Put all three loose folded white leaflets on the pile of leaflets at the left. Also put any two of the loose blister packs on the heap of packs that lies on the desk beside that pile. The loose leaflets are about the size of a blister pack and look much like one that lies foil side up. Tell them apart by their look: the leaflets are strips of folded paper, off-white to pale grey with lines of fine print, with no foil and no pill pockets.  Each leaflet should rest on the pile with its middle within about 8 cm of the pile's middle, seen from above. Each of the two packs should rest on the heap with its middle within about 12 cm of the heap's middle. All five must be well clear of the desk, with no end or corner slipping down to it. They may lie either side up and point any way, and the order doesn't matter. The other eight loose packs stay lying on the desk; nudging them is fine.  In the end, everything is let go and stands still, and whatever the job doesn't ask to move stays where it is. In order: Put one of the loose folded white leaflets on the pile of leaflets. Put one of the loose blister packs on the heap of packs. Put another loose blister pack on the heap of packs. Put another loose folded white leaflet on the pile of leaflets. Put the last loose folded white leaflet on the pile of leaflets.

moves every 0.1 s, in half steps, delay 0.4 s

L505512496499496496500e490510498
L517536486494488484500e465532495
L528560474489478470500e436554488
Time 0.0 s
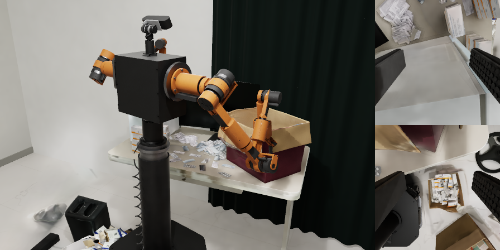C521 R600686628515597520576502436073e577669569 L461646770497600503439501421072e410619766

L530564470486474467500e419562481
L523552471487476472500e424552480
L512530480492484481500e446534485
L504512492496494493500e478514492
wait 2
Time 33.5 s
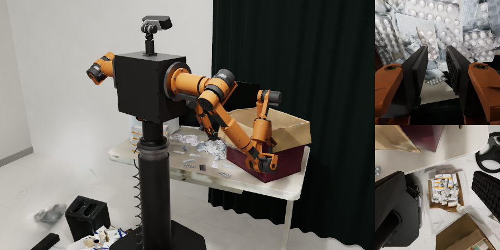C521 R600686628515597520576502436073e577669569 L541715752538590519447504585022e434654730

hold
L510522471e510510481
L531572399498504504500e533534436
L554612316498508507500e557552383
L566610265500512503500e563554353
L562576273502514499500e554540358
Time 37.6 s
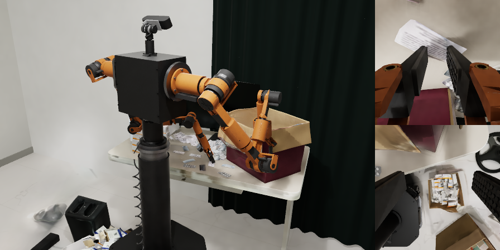C521 R600686628515597520576502436073e577669569 L541735707539591513467501594023e432669701

L484502518
L487502519
L489502515
L490502513
L490502513
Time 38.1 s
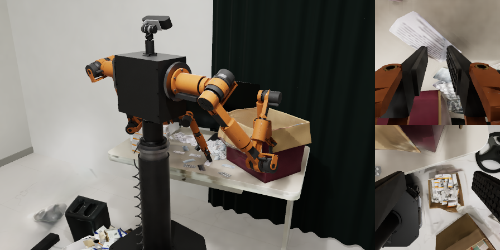C521 R600686628515597520576502436073e577669569 L537735711539591513467501594023e428670703

L490502510
L490502510
L492500509
L494500508
L494502508
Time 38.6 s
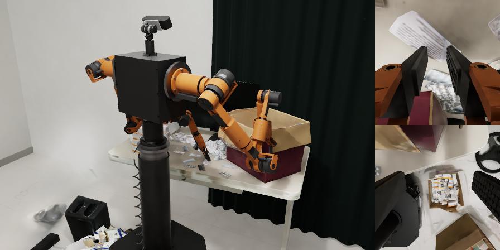C521 R600686628515597520576502436073e577669569 L535735714539591513467500594023e426671705

L494502508
L495502507
L495502507
L494500505
L497498503494500515527
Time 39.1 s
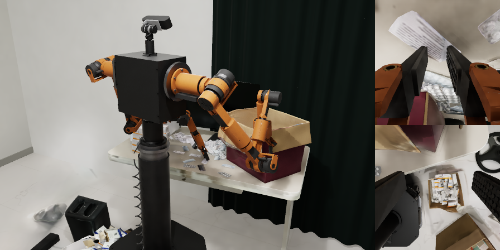C521 R600686628515597520576502436073e577669569 L533735716539591513467500594023e425671707

L500498503490500532527
L500494500489500530519
L500492497491500523500e564452530
L497496497492500522500e559450531
L501494502497500513500
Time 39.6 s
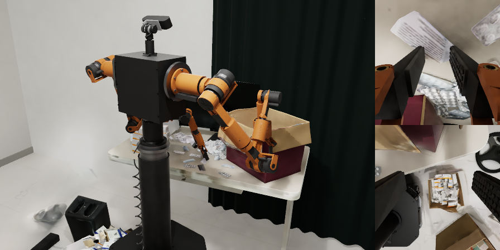C521 R600686628515597520576502436073e577669569 L532735718531594511467500594038e428668709

L502494499496500514500
L496500495492500522500
L500496497492500522500e564440512
L502496499496460511500e535466505
L504494502500420503500
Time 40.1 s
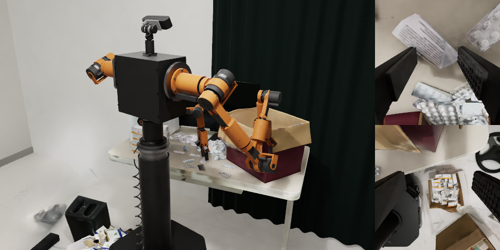C521 R600686628515597520576502436073e577669569 L530736718511599504466500594049e444657713

L502498499500412500500
L500500497500412500500
L500500500500412500500
L502500499500412500500e499502496
L500500497500450500500e498498510
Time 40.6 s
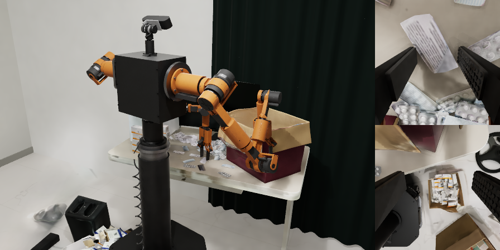C521 R600686628515597520576502436073e577669569 L530735717499600500433500574049e453650712

L500500500502492499500
hold
hold
hold
hold
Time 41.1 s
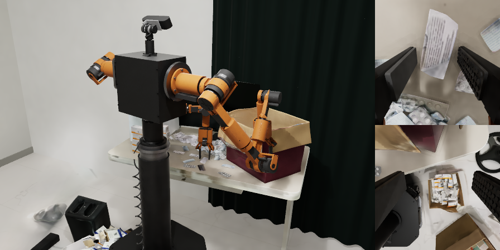C521 R600686628515597520576502436073e577669569 L529735716499600499402499519049e454651709

L502500499500504500500
L500502497500510500500
L499504498499512498500
L497504497499512498500e495494522
L499502498500508500500e499490524
L500502500500508500500
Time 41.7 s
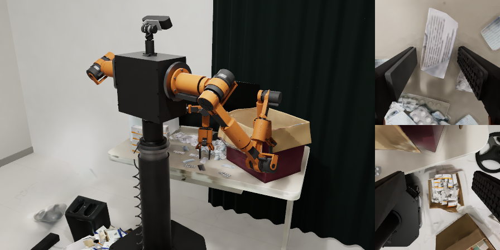C521 R600686628515597520576502436073e577669569 L530735716499600500402499521049e453651709

L500502497500510500500
L499504496500512500500
L500504497500514500500
L499502498500508500500
L499502498
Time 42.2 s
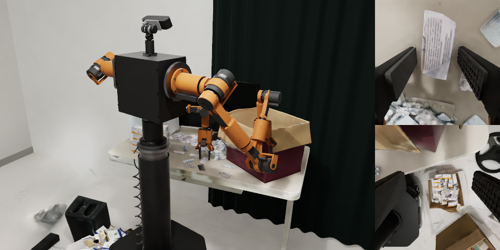C521 R600686628515597520576502436073e577669569 L529736716500600499404500529049e452651713

L500504500
L500506500
L500504500
L500504500
L500506500
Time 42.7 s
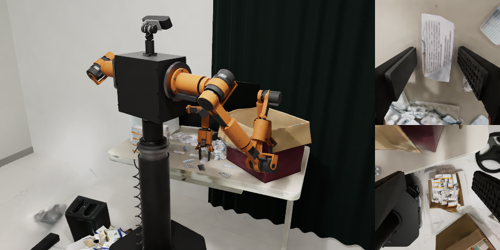C521 R600686628515597520576502436073e577669569 L529737715500600499407501536049e452651713

L500506500
L500500500
L500500500
hold
L500500500
